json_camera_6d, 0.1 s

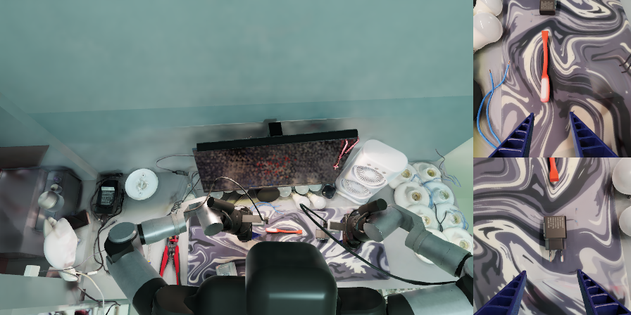R 389 294 1146, -27 36 89, 14 -90 41, 58. L 89 279 1163, 69 32 64, -5 92 -40, 42. Camera 1274, -2 -41 -91
{"right": {"position": [0.389, 0.294, 1.146], "rotation": [-0.953, -0.233, -0.191, 0.139, -0.903, 0.406], "gripper": 0.058}, "left": {"position": [0.089, 0.279, 1.163], "rotation": [0.719, -0.242, -0.652, -0.054, 0.915, -0.399], "gripper": 0.042}}

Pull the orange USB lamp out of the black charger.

{"right": {"position": [0.395, 0.293, 1.137], "rotation": [-0.952, -0.232, -0.197, 0.137, -0.904, 0.405], "gripper": 0.058}, "left": {"position": [0.081, 0.280, 1.154], "rotation": [0.719, -0.241, -0.652, -0.058, 0.914, -0.401], "gripper": 0.042}}
